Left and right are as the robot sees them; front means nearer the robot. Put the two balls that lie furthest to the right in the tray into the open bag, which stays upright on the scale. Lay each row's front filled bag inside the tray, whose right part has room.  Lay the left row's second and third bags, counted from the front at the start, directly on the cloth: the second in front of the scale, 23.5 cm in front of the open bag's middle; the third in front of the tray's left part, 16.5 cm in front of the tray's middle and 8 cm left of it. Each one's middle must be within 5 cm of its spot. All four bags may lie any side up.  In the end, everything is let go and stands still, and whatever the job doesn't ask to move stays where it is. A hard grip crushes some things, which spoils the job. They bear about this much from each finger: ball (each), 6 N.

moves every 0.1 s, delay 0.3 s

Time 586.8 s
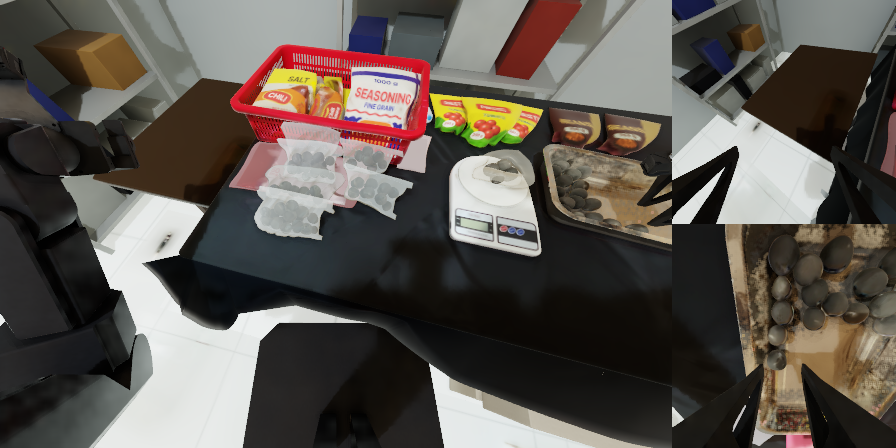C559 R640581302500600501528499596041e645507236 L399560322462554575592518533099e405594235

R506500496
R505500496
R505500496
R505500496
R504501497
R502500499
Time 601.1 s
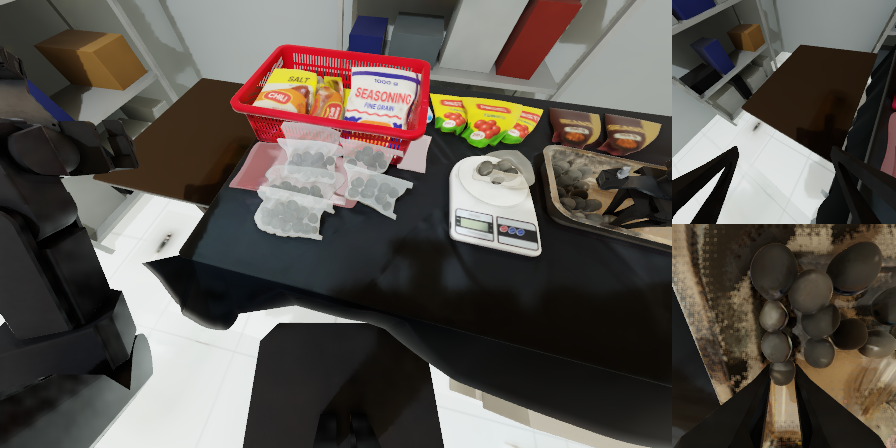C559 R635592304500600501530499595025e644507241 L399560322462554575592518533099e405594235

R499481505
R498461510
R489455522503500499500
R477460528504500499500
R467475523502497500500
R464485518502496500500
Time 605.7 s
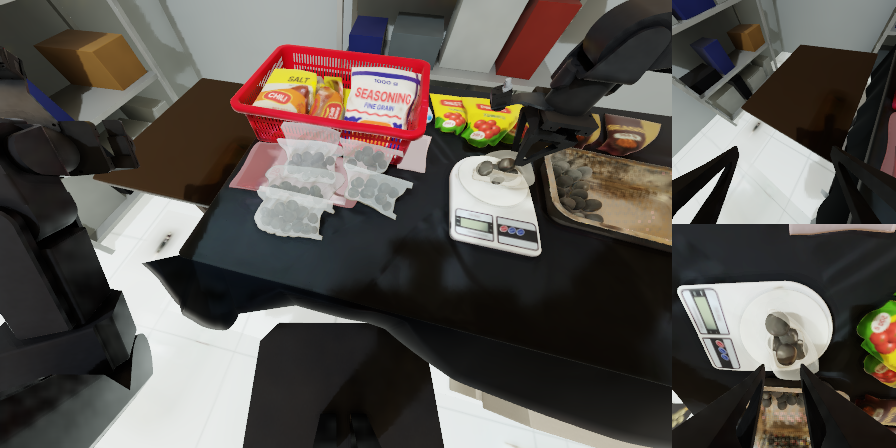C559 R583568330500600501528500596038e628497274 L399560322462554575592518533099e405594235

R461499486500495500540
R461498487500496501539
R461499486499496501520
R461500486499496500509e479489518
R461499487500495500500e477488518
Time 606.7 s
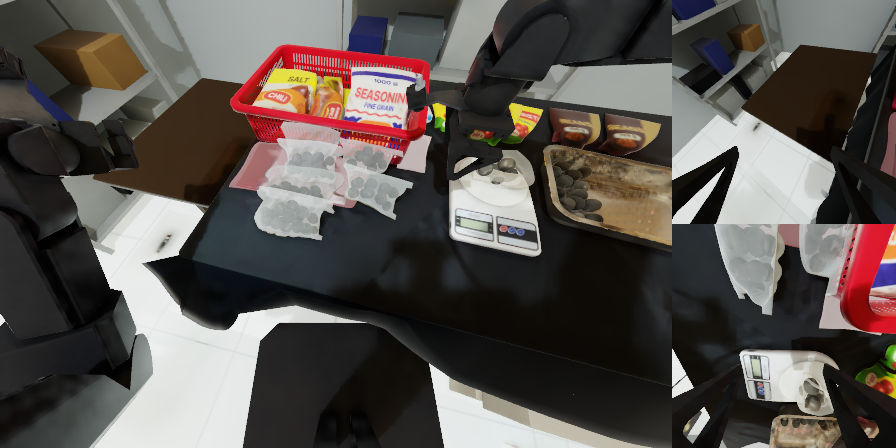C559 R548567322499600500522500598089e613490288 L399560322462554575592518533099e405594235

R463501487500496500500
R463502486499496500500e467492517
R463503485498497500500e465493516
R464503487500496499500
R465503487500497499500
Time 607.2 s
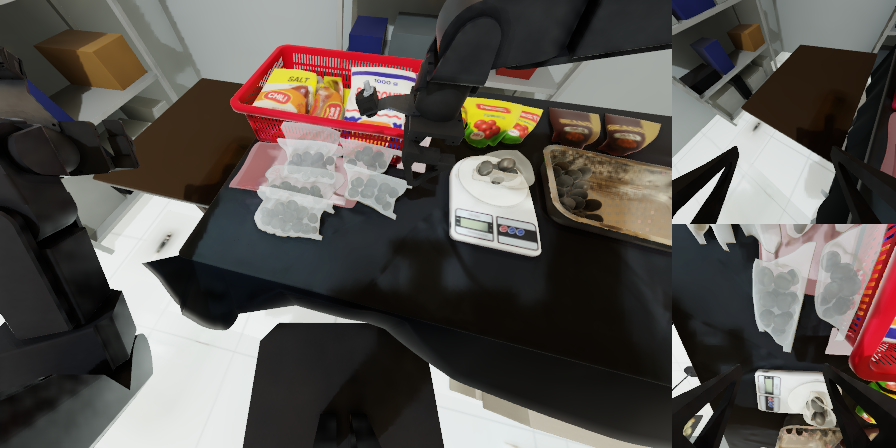C559 R528566317498600500518500598089e598488297 L399560322462554575592518533099e405594235

R465503487499497499500
R464501488500496500500
R464503489
R464505489499498500500
R463505491
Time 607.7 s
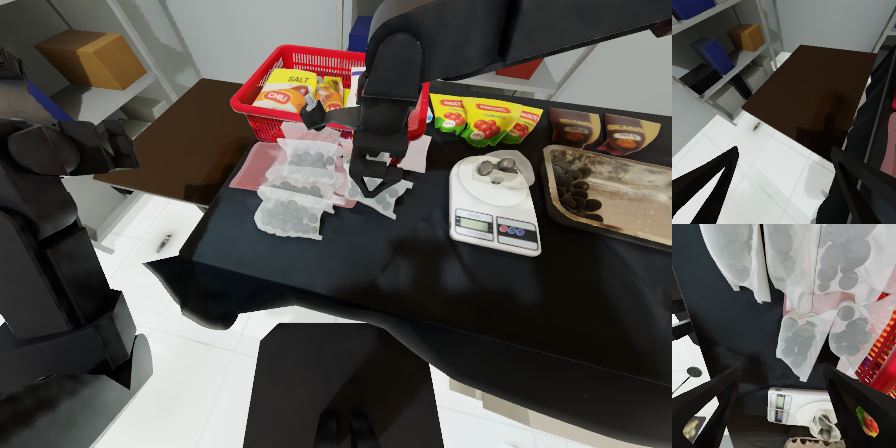C559 R512567312500600501515499599089e583486304 L399560322462554575592518533099e405594235

R463505492499499501500
R464505493499499501500e462501505
R466505493e464500503
R478503499
R483502500500500500500
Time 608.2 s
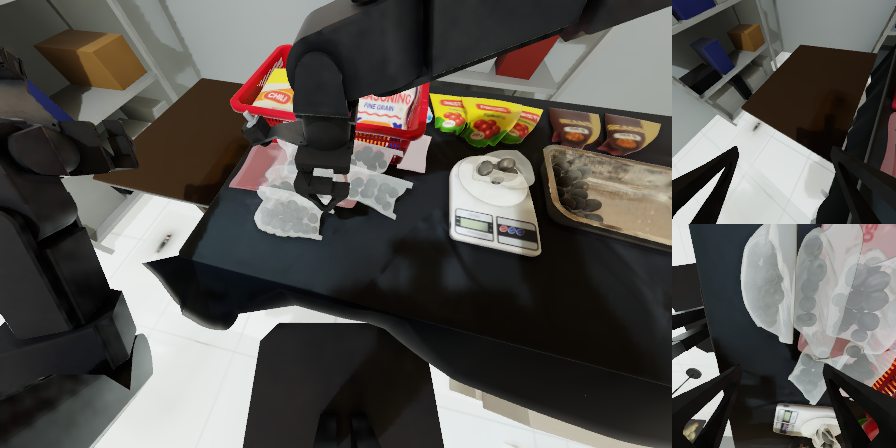C559 R493569306499600499510501599089e565487308 L399560322462554575592518533099e405594235

R485502500
R483503499
R484503496500499500500
R488502499
R490502500
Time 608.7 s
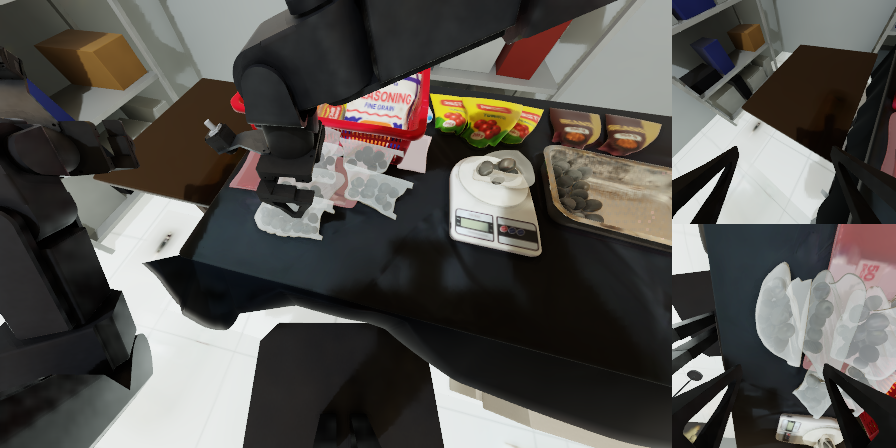C559 R483570304500600500509500600089e555487309 L399560322462554575592518533099e405594235

R491502500
R491503499
R491502499
R492502499
R494502500
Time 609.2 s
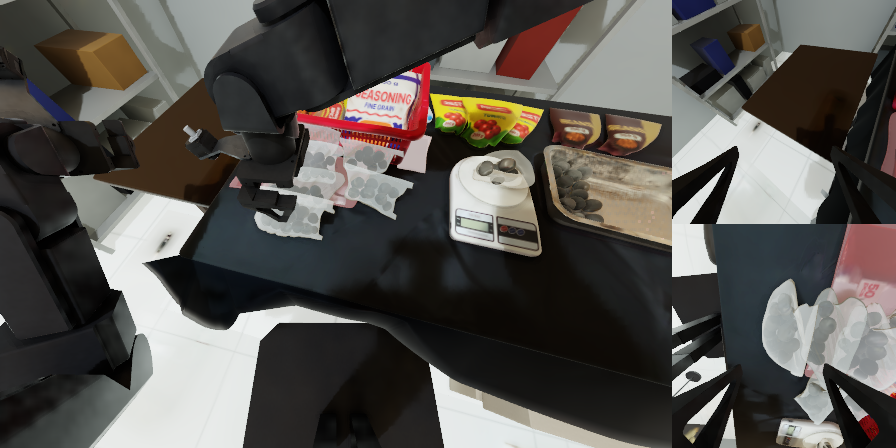C559 R479570304500600501508499600089e550487309 L399560322462554575592518533099e405594235

R497502500
hold
hold
hold
hold
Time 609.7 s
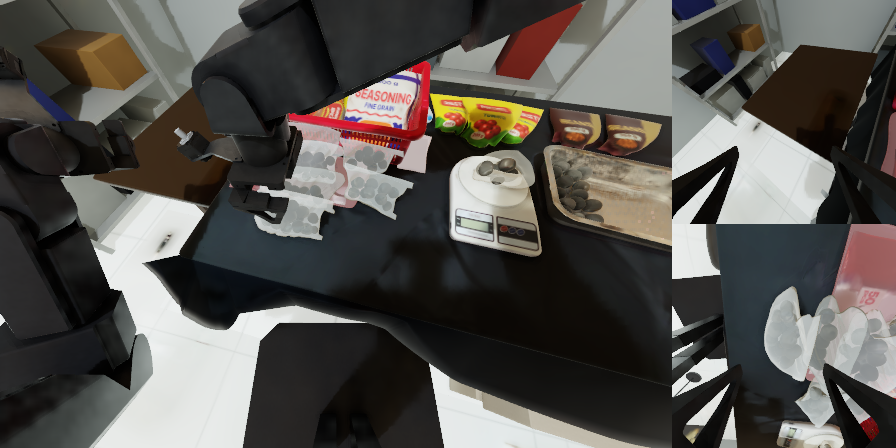C559 R477571303499600501508499600089e548488309 L399560322462554575592518533099e405594235

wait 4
R502508502
R505516504500501500500
R505524504
R505528503
R503525498
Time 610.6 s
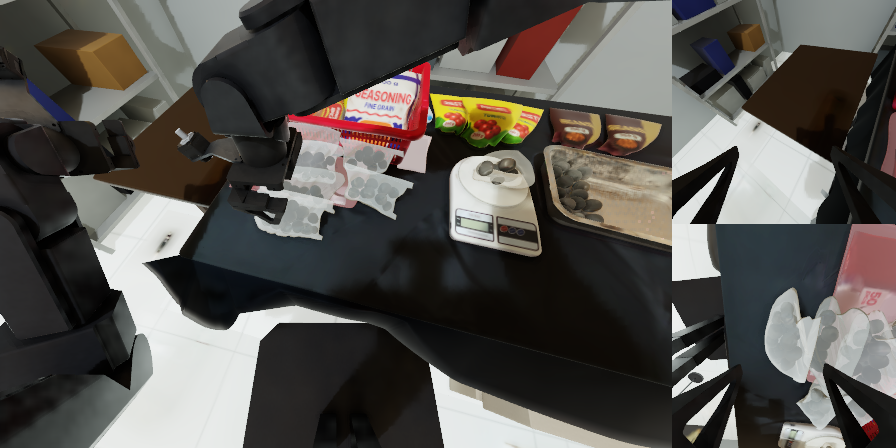C559 R476572303499600500509500600089e547490309 L399560322462554575592518533099e405594235

R502520492e497520505
R501511493e500515504
R502511490
R502508492
R502510490
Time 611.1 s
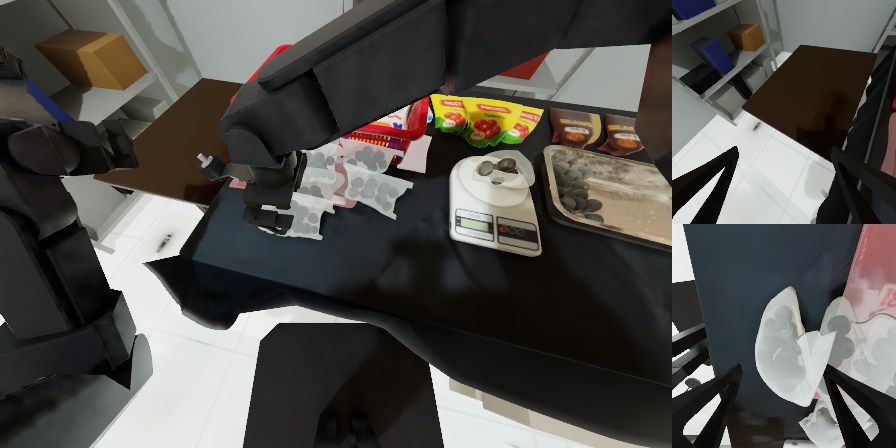C559 R477583304499600501511499599089e546497311 L399560322462554575592518533099e405594235

R502507491
R503507493e501510502
R503508495e503512502
R503511493
R503508497
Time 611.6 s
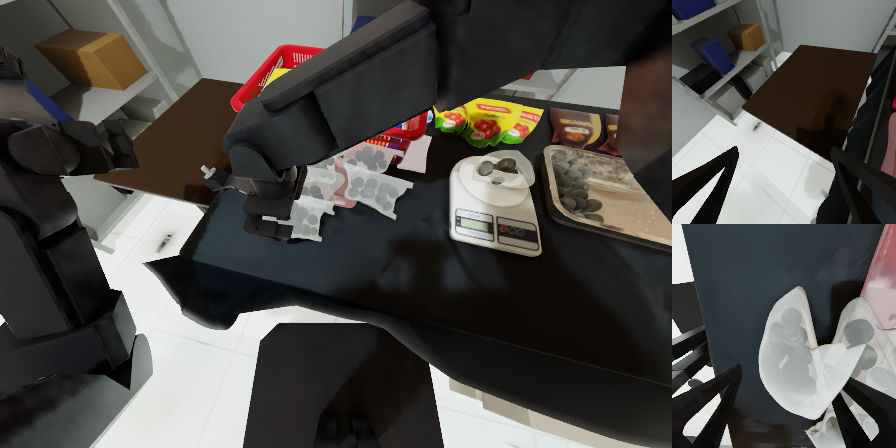C559 R476586302499600501512499599089e545501312 L399560322462554575592518533099e405594235

R503507499
R503506499500500499460
R503504499500500499460
R503503498500499499460
R503502498500499500460
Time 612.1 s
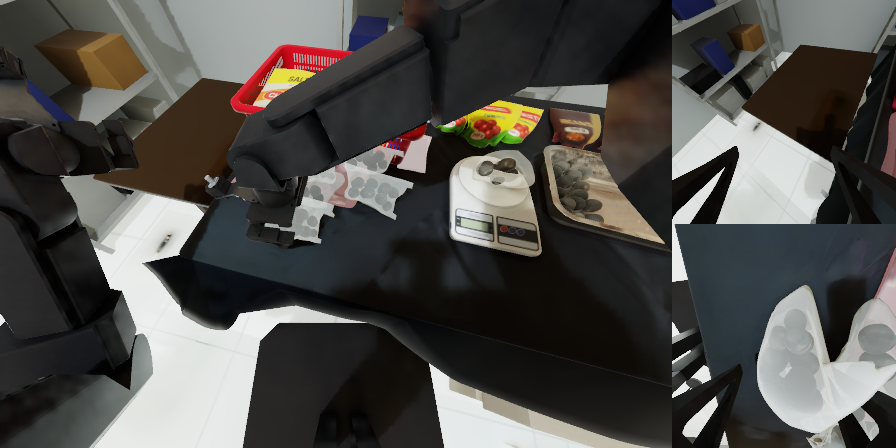C559 R477589301499600500511500599077e545505313 L399560322462554575592518533099e405594235

R503502499500499500460
R503502500500499499460
R503502500
R502502501
R502502500
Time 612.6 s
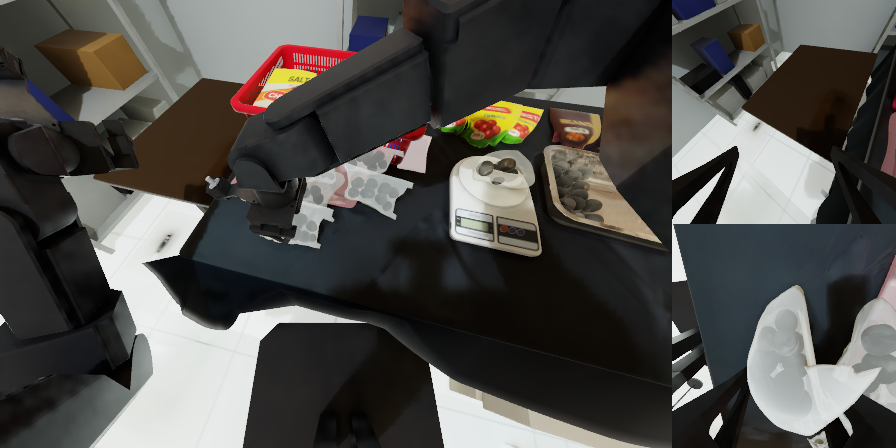C559 R477589301499600500511500599064e545504313 L399560322462554575592518533099e405594235

R502502500
R502502500
R502502500
R502502500
R502502500
R501488495
R500475490
R501464485
R500456488501498503490
R513462493501504503490
R527471497501509502490
R529479499500508501490
R529483500501507501490
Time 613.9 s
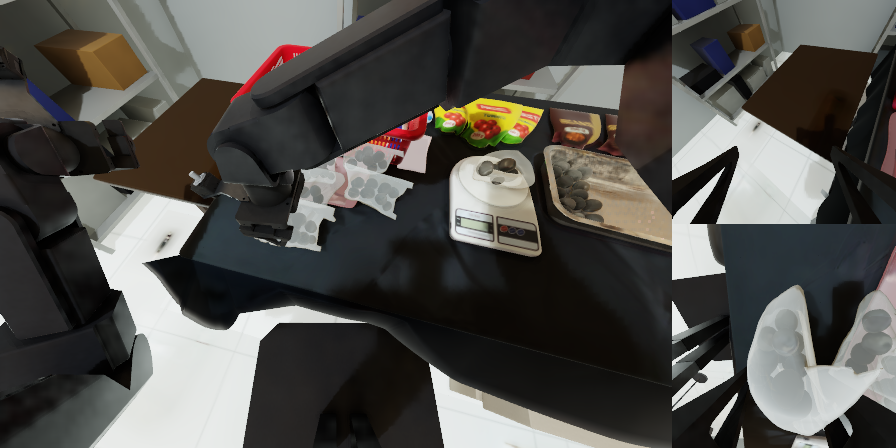C559 R478578295500600499513501599064e549499312 L399560322462554575592518533099e405594235

R532487501501508501490
R537488502500509501490
R537488503501510501490
R537489503501509501490
R536489502501508501490
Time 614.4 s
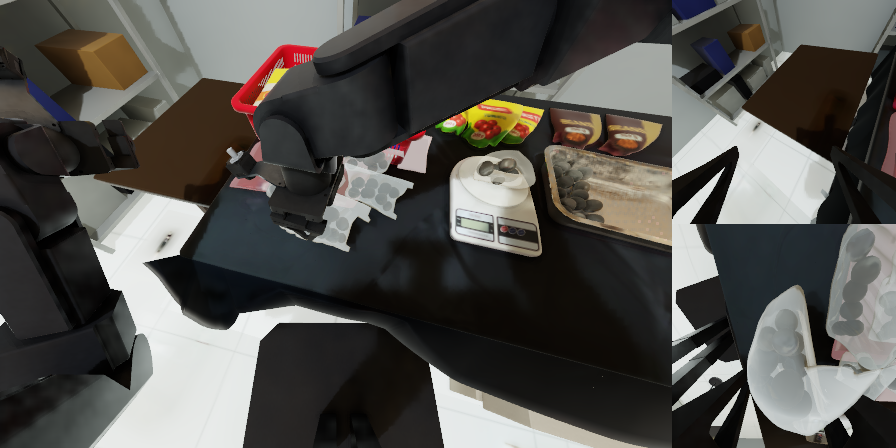C559 R493574295500600498528502596064e561495311 L399560322462554575592518533099e405594235

R538490503501510501490
R537489502501510501490
R537490502501510500490
R537490503501510500490
R537490503501510501490
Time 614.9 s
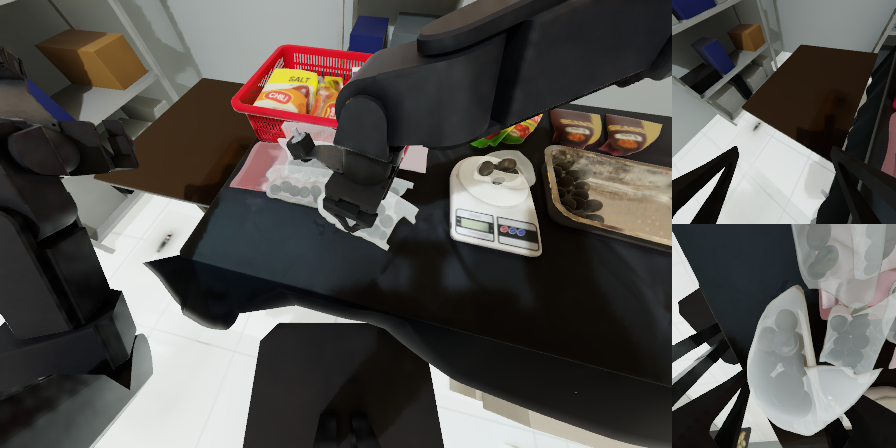C559 R512572296499600498546502589064e582493306 L399560322462554575592518533099e405594235

R537490503501510501490
R537490503501510501490
R537490503501510501490
R536491503502510501490
R537491503502511500490
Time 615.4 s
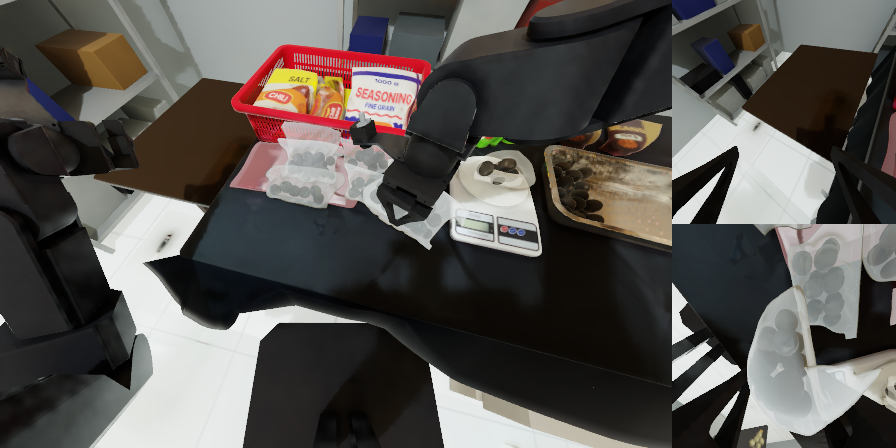C559 R528570298499600499560502580064e599492299 L399560322462554575592518533099e405594235

R537491503501510500490
R536491505502510501490
R536492505502511501490
R537492504502511501490
R536492505502511501490
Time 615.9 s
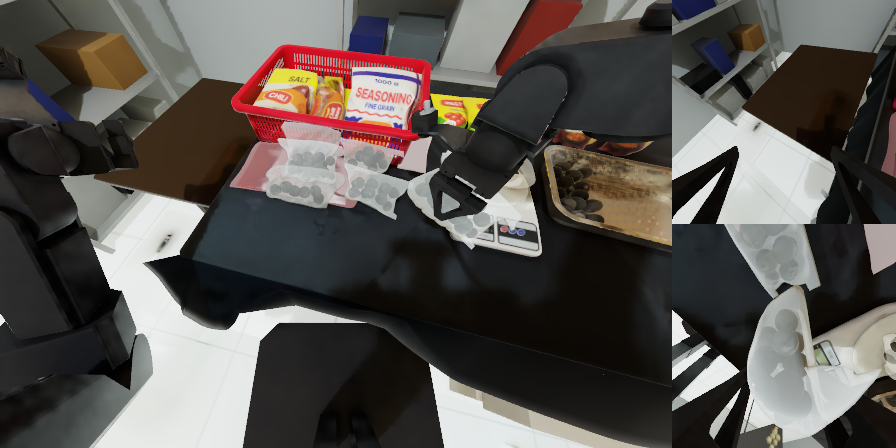C559 R546569299499600498573502568063e615492286 L399560322462554575592518533099e405594235

R536492506502511501490
R536493508503511500490
R537493510503513500490
R538493510502512501490
R539493510502511501490
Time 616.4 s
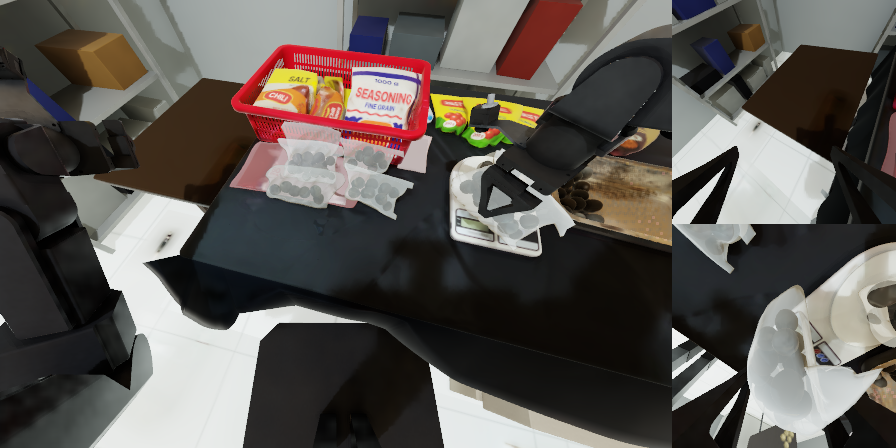C559 R563568298499600498583502555063e629493270 L399560322462554575592518533099e405594235

R539493511503512501490
R539493510503512501490
R540494509503512500490
R539494510503512500490
R539495509503511501490
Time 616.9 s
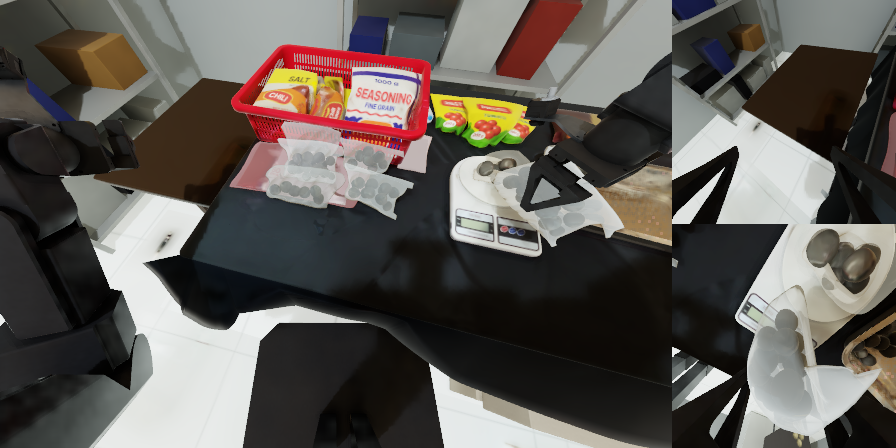C559 R582568300499600498592502540063e639497252 L399560322462554575592518533099e405594235

R540494510503511501490e510513470
R541494509502512501490
R540496510503511501490
R541498507502511500490
R541498506502512501490
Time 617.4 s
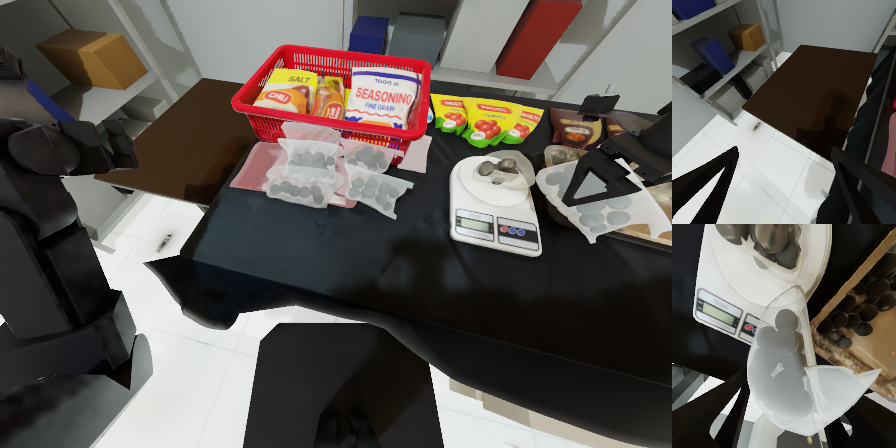C559 R600567302499600499597501525063e643501239 L399560322462554575592518533099e405594235

R541498507502512501490
R542497507502512500490
R542497506502511500490
R542498505502511501490
R544499505502512500490
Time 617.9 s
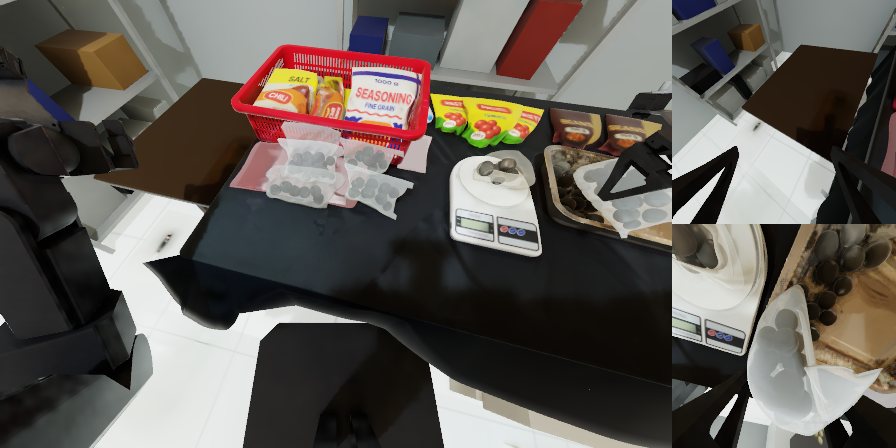C559 R616569303499600499599501512063e645504232 L399560322462554575592518533099e405594235

R543499506502512500490
R542499505501511501490
R543498504501512501490
R543499504502512501490
R542500503502512501490
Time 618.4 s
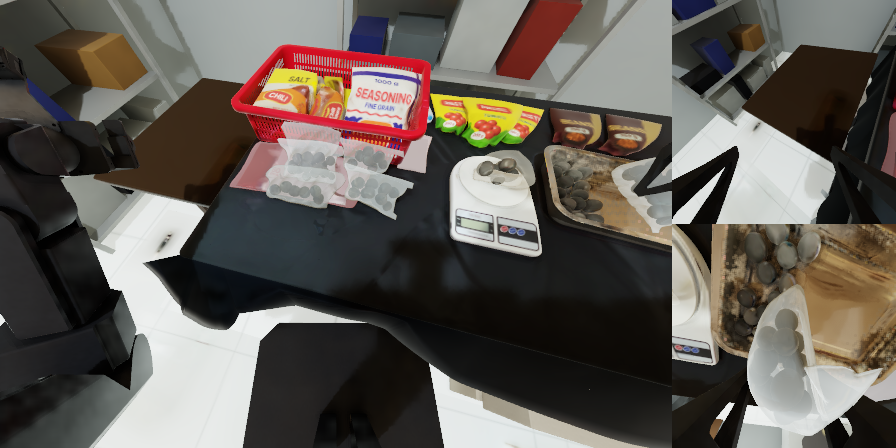C559 R634569305500600500600500498063e646506229 L399560322462554575592518533099e405594235

R543501502501512501490
R542501502501511500490
R541502503501512500490
R540503504501512501490
R538503506500510500490
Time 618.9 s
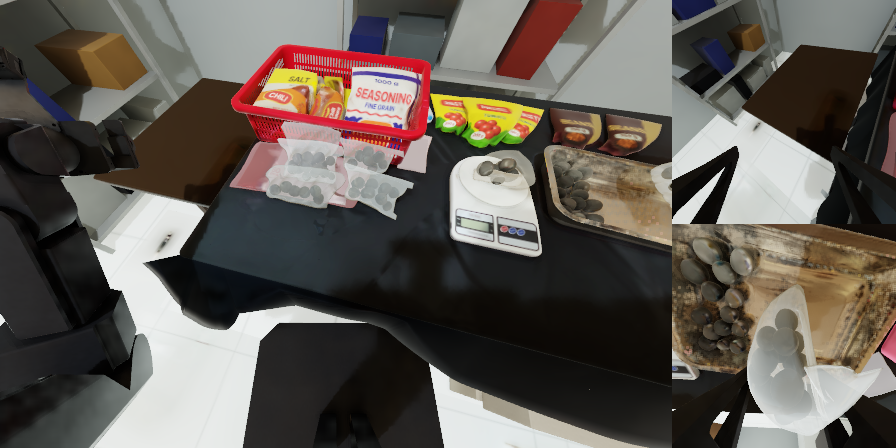C559 R654571306500600501598500480063e645506230 L399560322462554575592518533099e405594235

R530511506501508500490
R521519505501505500490
R512514501
R506512502e500506506
R502513505e500507505
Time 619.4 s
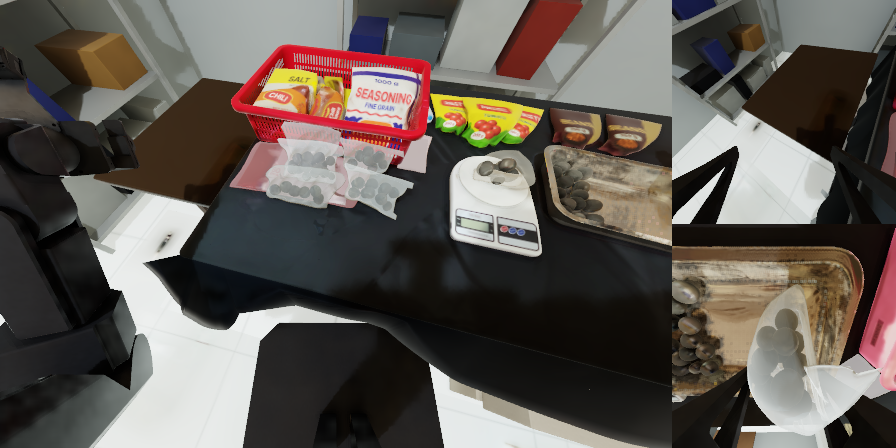C559 R668576308499600502595501468063e645505234 L399560322462554575592518533099e405594235

R501515504
R501505505
R500502506
R500505506
R500506505
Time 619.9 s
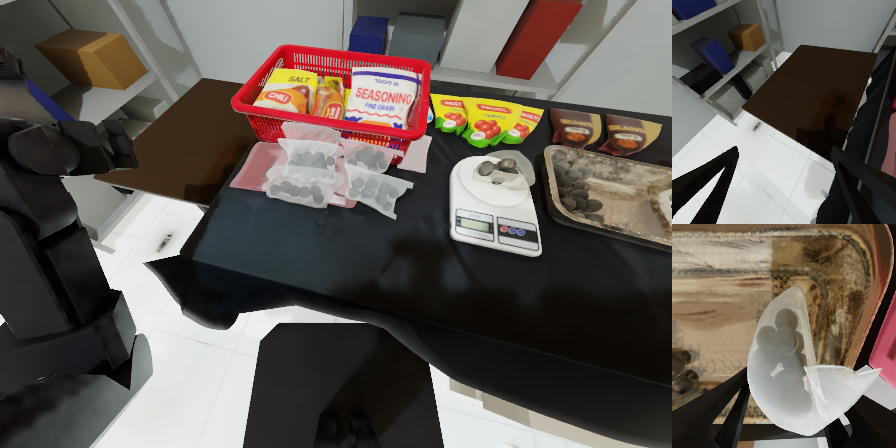C559 R671585306500600499594500467063e645507238 L399560322462554575592518533099e405594235

R501505504
R500504504
R500504504
R500504505
R500503504
